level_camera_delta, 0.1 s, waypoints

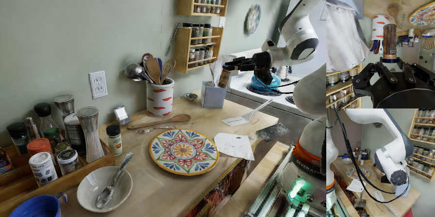R 310 193 821, -97 23 5, -4 5 -100, 50. Camera 467, 2 46 89, 100 -3 0

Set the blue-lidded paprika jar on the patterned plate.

R470520467501499500461
